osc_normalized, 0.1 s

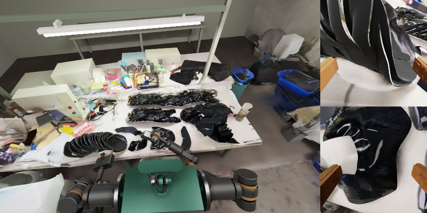R 479 123 62, 28 43 -86, -14 -87 -48, 67. L 358 430 90, 94 1 -35, 13 -94 33, 72. Camera -128 -4 1213, 65 -1 -76, -4 -100 -2

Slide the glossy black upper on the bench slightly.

[0.000, -0.002, 0.041, 0.000, 0.000, 0.000, -0.84, 0.000, 0.000, 0.000, 0.000, 0.000, 0.000, -0.99]
